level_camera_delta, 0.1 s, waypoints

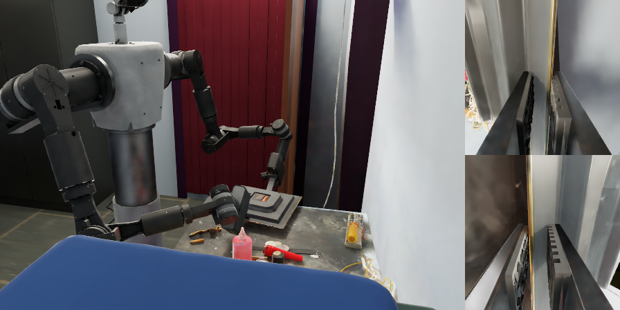R 44 652 1132, 29 69 66, 28 -72 63, 11. L 154 654 1367, -31 59 -75, 23 81 54, 11. Camera 685, 0 34 94, 100 0 0

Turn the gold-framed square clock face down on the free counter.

R500503500500499501490 L500505501500500501490
